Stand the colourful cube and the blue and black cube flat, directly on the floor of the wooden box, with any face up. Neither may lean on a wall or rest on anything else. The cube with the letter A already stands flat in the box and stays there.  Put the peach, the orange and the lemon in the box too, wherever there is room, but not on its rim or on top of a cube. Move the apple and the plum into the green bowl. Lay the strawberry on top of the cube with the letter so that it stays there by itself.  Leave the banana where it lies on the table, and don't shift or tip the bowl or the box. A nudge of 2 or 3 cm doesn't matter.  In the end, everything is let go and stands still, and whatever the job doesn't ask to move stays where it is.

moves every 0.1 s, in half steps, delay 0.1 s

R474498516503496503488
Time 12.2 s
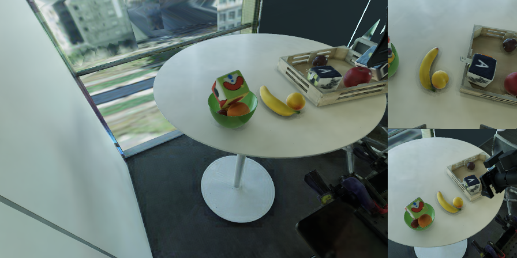C546 R601563355469569565591501542073

R448496534506494504488
R426496548508490505500
R436504547506492504505
R435516543503494503500
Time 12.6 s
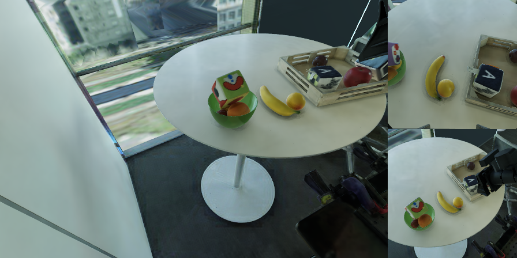C546 R592560359463565566588501548062

R429516539501494504500
R417514541501492504500
R411516541501492504513
R412520538501492502513
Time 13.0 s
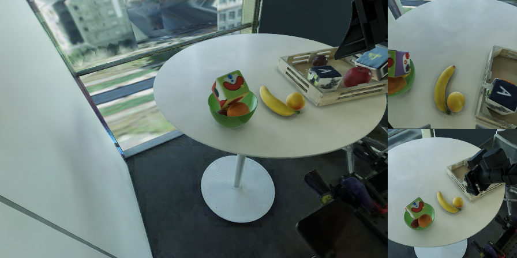C546 R581561364458563565585502553067

R413520536501492502507
R412522532501492502500
R410522528501494502500
R411524526501494502500
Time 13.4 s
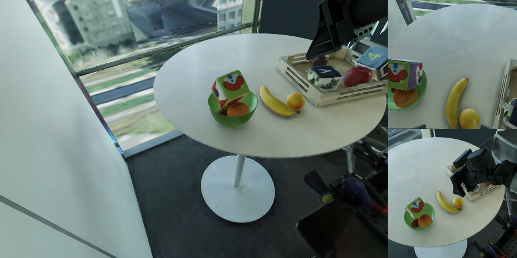C546 R567561368452561563581502559075

R408524523499494503500
R409526520499494503500
R409528518499494503500
R414530510498494501500
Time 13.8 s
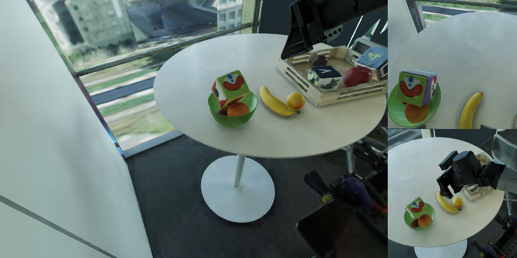C546 R553561371447558561577503564075

R425532504498494501500
R437534502497496499500
R448534502497496499500
R463532505
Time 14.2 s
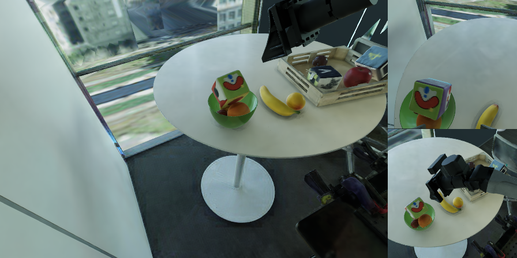C546 R542561370443556559573503568075

R472538499
R478540493494500496500
R478544491494498496500
R479548489494498494500
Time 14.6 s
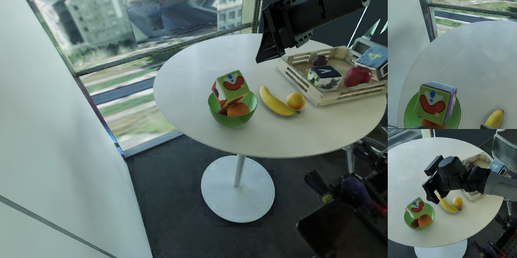C546 R539561369441555559572503569075

R481552490494498494500
R483556487491498493500
R484560486491498493500
R490562489490500491500
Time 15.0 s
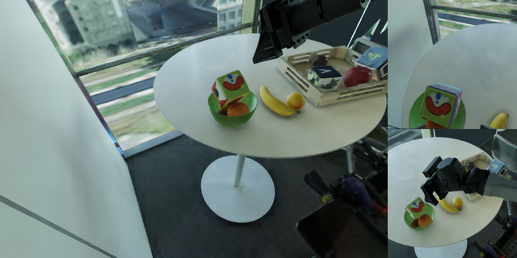C546 R537560368439554558571503571075

R493562492490500491500
R494558496490502491500
R497558497490502491500
R497558497490502491500
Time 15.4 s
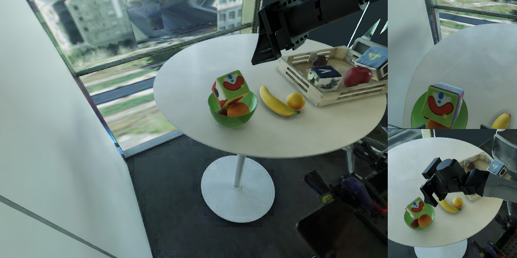C546 R537561367439554558570503571075

R497558497490502491500
R497554497490502491500
R499542496493502492500
R501522497
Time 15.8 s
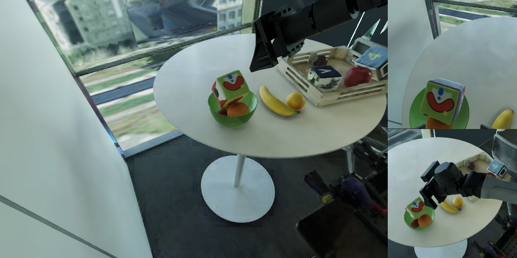C546 R536568367441559556571503571075

hold
R502494499
R502492499
R502494499
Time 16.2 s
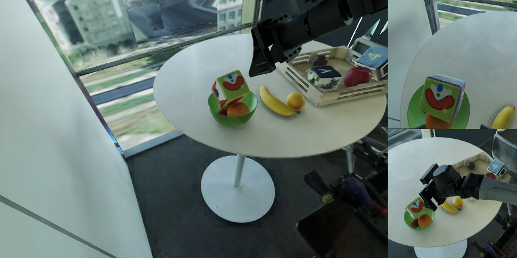C546 R536569367442559556571503570075

R502494499
R502494499
R502494499
R502494499
R502494499
R502494499
R502494499
R500494500
R500494500
R500494500
R500494500
R502494499
R489486506508498510500
R479478514515498518500
R476480515519498523500
R477480513521498524500
R478474510522498526500
R476464511524496530500
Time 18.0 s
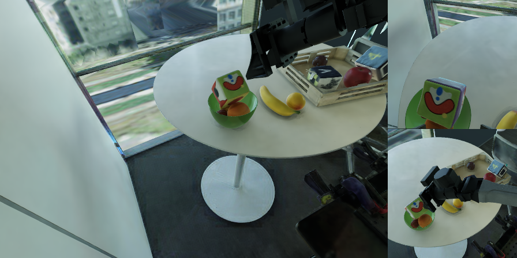C546 R534572368439554559571504570075

R474458511526496531500
R472458510526496531500
R474460510525496529500
R475462507525496529500
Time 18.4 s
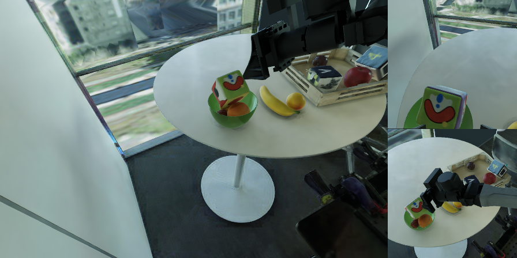C546 R532572370435543563571505571075

R476462504523496528500
R476462504523496528500
R480464503521496524500
R485472499518496519500
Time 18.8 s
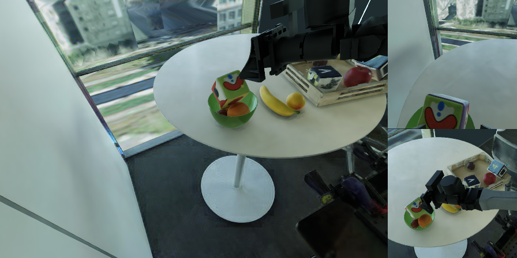C546 R530572371431533565570505571075

R490480495514496516500
R492486495511496513500
R493486492509496512500
R494482494508496510500
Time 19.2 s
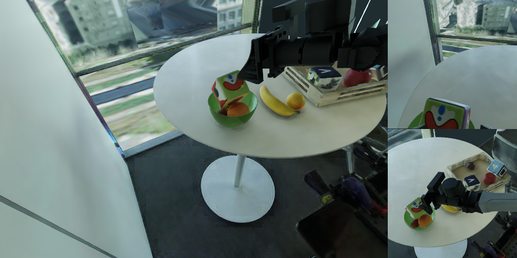C546 R529573372430528566570506571075

R493480492507496508500
R495482491506496506500
R495484491506496506500
R497484491505496507500
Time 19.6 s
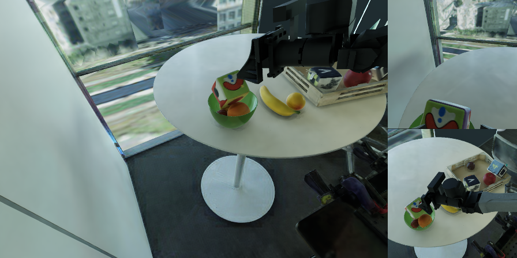C546 R529572372430527566570506572075

R497486492504496505500
R498486494504498505500
R497486497
R499494496
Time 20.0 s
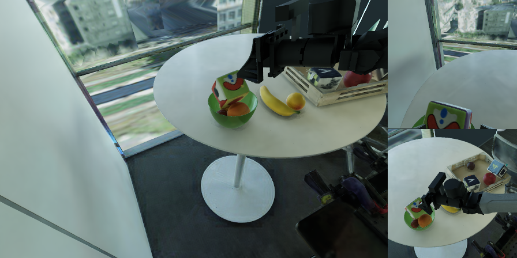C546 R529570371429524566569506572075

hold
R499506498
R500506500
R500506500
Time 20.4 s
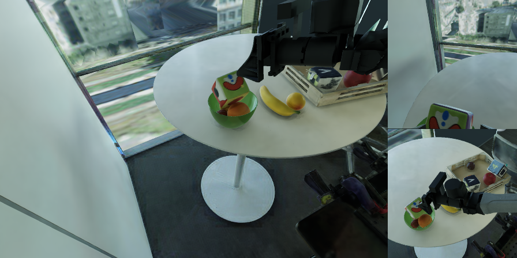C546 R528570371428523566569506573075

R500506500
R500506500
R500506500
R500506500
R500504500
R500506500
R500504500
R500504500
R500504500
R501504502
R501504502
R484508514499500496500
R465512527
R447512542
R437522548496500495500
R439530548494500494500
R442530545494500494500
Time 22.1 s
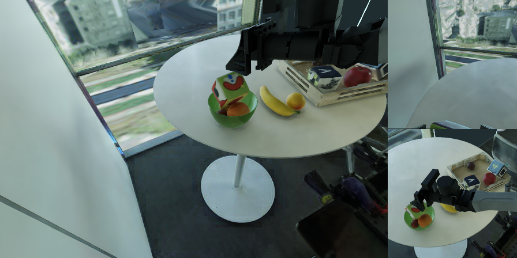C546 R519568378428520566568506573075

R453536534495500493500
R463542526496500495500
R476550515496500495500
R485554512496502495500
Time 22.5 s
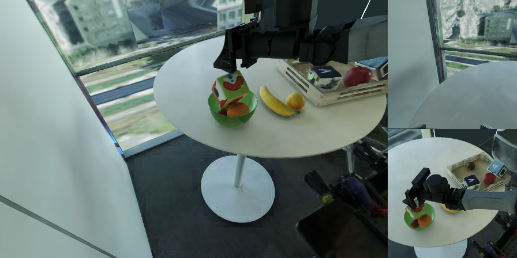C546 R513570382427521566568506573075

R489550510
R490546508
R495548508
R496554508
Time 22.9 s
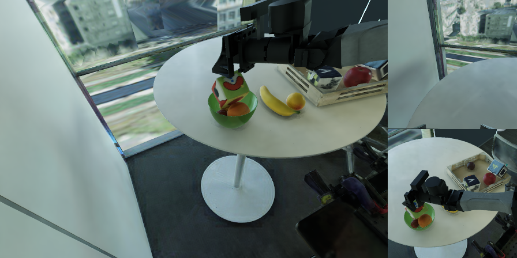C546 R513572381427521565568506573075

R502558510499508496500
R502554512498512494500
R503548514501518496500
R505548515501524496500
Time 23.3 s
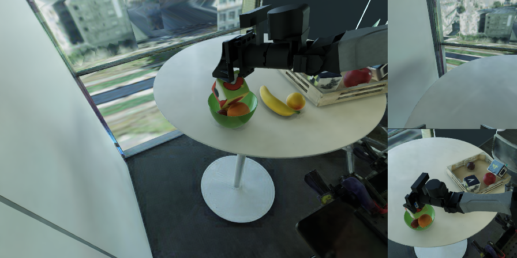C546 R513575381429523566569506572075

R508550516500526494500
R511552517500528494500
R507552514500524494500
R504556511498522494500
